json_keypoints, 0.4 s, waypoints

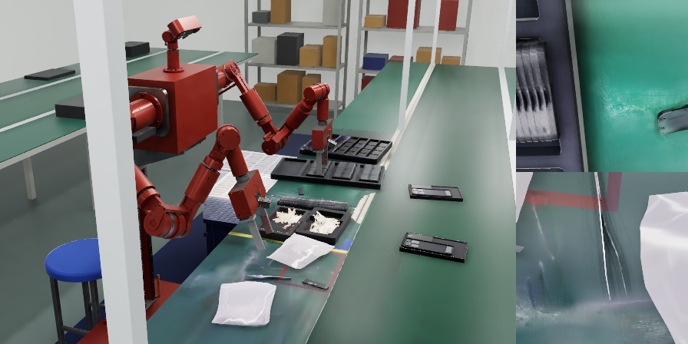R 423 -322 129, 34 3 -94, 11 -99 1, 94. L 401 417 85, 2 2 -100, 3 -100 -2, 94. Camera 896 -1679 841, -32 88 -34, 94 34 0
{"right": {"points": [382.7, -326.3, 241.8, 416.9, -265.8, 128.6, 429.5, -379.1, 129.2]}, "left": {"points": [398.9, 414.9, 204.5, 402.4, 360.5, 83.4, 399.6, 474.5, 85.8]}}

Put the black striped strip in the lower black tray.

{"right": {"points": [407.8, -334.1, 177.5, 420.9, -271.4, 61.1, 451.1, -381.3, 61.1]}, "left": {"points": [397.1, 416.5, 203.2, 400.7, 362.2, 82.0, 397.7, 476.1, 84.5]}}
